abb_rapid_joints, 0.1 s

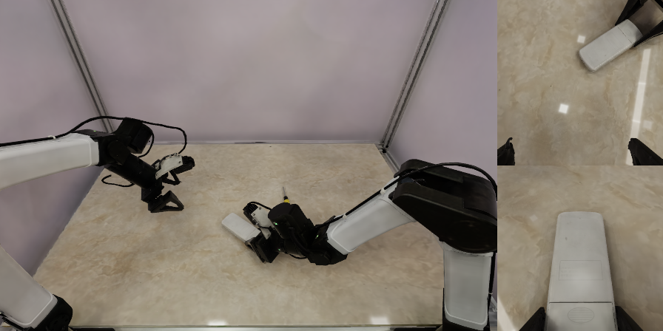R joints 58 113 48 27 8 4, 262 -7 19, 51 60 -61, 77 -64 1, 54. L joints -19 91 67 -42 29 49, 319 203 139, 18 -57 -80, -96 -27 -2, 90. Camera -166 7 644, 77 0 -64, 0 -100 -1
T_ROB_R: MoveAbsJ [58.4,112.9,48.4,26.7,7.9,4.3], vmax, fine, tool0;
T_ROB_R: g_MoveTo 53.6;
T_ROB_L: MoveAbsJ [-19.1,91.0,67.4,-41.9,28.6,48.9], vmax, fine, tool0;
T_ROB_L: g_MoveTo 90.0;

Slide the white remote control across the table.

T_ROB_R: MoveAbsJ [57.3,105.8,36.0,37.8,0.2,-0.9], vmax, fine, tool0;
T_ROB_R: g_MoveTo 12.6;
T_ROB_L: MoveAbsJ [-25.5,104.3,77.3,-48.1,42.6,68.4], vmax, fine, tool0;
